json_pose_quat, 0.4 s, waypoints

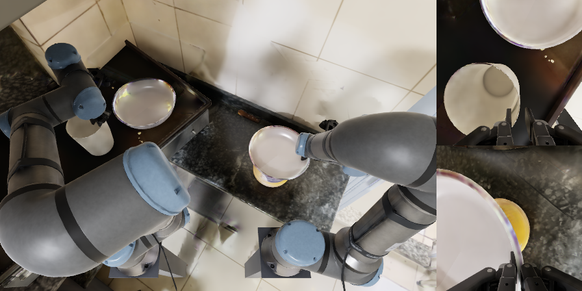R 366 -387 183, 9 36 -93, -24 -89 -38, 4. L 405 401 397, 4 15 -99, -26 -95 -16, 22. Camera -109 -37 1134, 49 1 -87, 0 -100 -1
{"right": {"position": [0.366, -0.387, 0.183], "rotation": [0.190, -0.973, 0.129, -0.023], "gripper": 0.004}, "left": {"position": [0.405, 0.401, 0.397], "rotation": [0.080, -0.988, 0.132, -0.011], "gripper": 0.022}}

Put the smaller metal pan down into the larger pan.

{"right": {"position": [0.368, -0.387, 0.264], "rotation": [0.190, -0.973, 0.129, -0.025], "gripper": 0.000}}
